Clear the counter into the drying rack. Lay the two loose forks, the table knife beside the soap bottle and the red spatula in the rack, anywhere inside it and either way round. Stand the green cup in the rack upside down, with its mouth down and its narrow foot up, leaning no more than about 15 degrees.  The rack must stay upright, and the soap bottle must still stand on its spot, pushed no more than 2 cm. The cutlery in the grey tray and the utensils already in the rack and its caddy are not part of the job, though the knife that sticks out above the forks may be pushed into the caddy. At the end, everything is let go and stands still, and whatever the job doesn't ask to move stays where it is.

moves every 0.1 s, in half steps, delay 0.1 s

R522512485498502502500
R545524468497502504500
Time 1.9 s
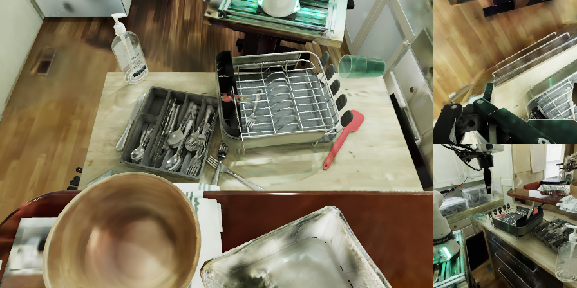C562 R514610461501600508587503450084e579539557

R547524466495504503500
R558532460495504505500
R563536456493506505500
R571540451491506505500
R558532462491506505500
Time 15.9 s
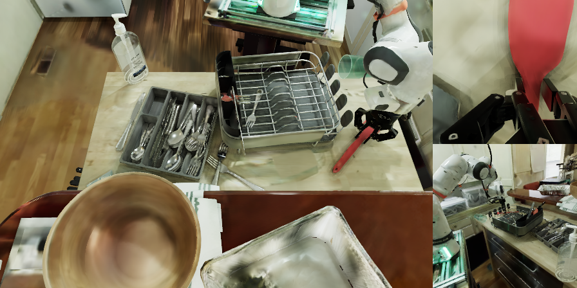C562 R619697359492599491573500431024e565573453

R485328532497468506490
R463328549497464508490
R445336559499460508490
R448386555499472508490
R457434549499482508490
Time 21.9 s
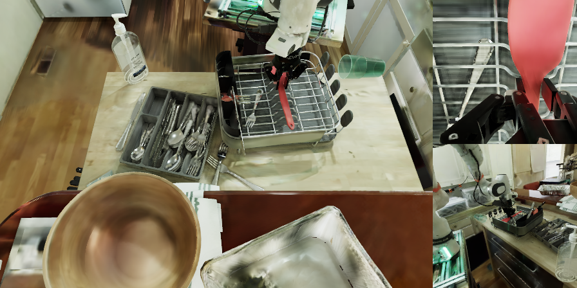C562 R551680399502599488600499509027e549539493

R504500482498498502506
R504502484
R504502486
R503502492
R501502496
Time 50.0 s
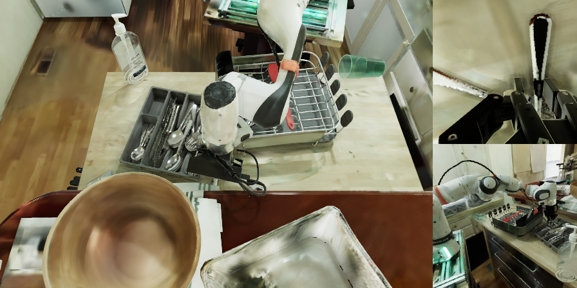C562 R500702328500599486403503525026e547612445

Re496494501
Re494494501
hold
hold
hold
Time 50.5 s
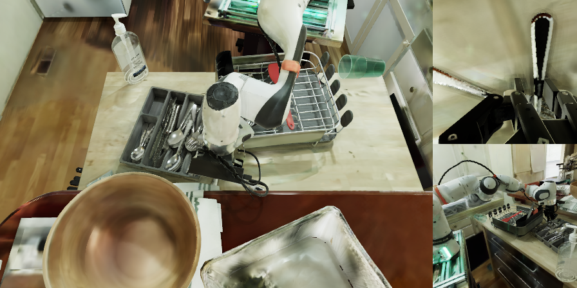C562 R500702328499599487403502524026e547612445

hold
hold
hold
hold
hold
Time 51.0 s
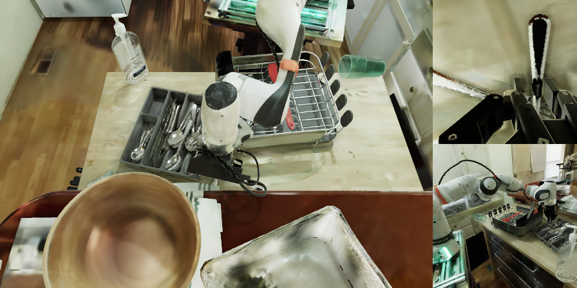C562 R499702328499599486403502525026e546611445

hold
R496498501500498502500
R490496501501494504500
R490496501501494504500
R492496501501494504500
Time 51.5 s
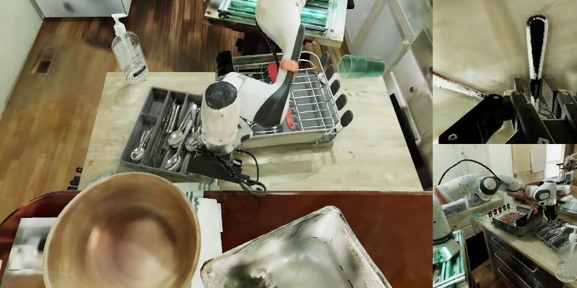C562 R498702328497599487403501525026e546611445

R492496499500494502500
R494500497500494502500
R494504497500494502500
R494504497500494502500
R494504497500494502500
R494504497500494502500
R494504497500494502500
R496504497
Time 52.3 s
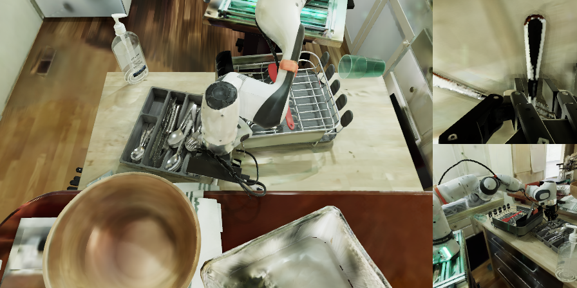C562 R498702329497599487403500524026e546611445

R496504497
R496504497e502518500
R496504497e502518500
R498504500
R500506500
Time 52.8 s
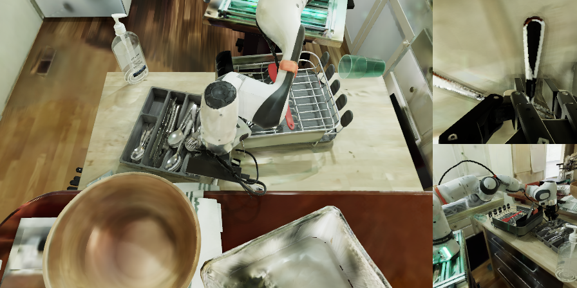C562 R497701328496599486402499522026e547612445

R504506501
R508504501
R508504501
R508504501
R508504501
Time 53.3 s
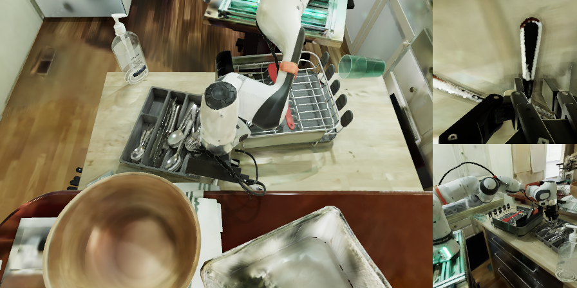C562 R496702328496599486402499522026e546613445

R508504501
R508508501
R508512501
R508510501500500498474
R508510501500500498474
R508512501500500498477
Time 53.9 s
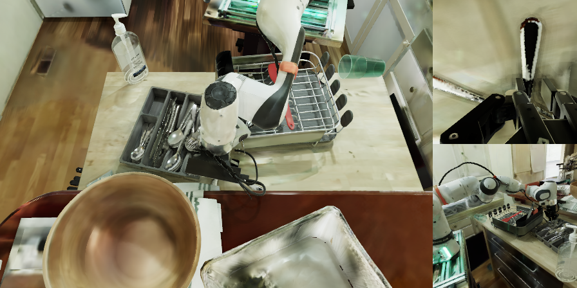C562 R496702328496599486402499522013e546613445

R508512501500500498487
R506510501500500498488
R506510501500500498488
R506510501500500498488
R506510501
R506510501
R506510501
R506510501
R506502501
R506494501
R502482488490494499490
R498472473480488497490
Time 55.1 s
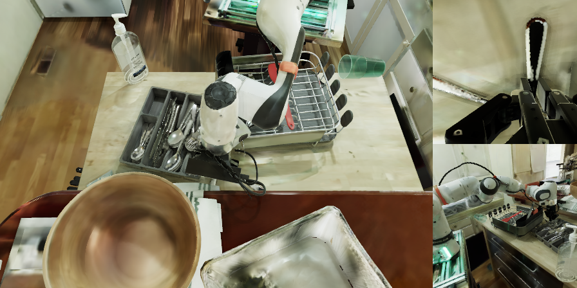C562 R497702328496599486402499521012e546613445

R489458464472486496490
R483444461470488496490
R485432474481494493490
R490422486491500491490
R493414505503500492490
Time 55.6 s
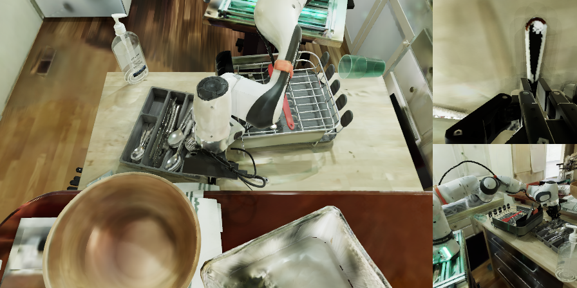C562 R493698322498596474401502514012e546611445

R497408520511498493490
R496400542519494497490
R492396559526492502490
R491382567527492506490e526416502
R492370570527492510490e538408503
